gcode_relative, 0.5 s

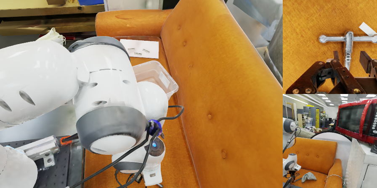R 399 62 45, -9 5 -99, 63 78 -2, 41. Camera 360 -199 984, 7 60 -79, 99 -12 0

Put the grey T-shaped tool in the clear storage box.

G91 G1 X-0.6 Y0.2 Z-10.6 A0.0 B0.0 C0.0 S42.0
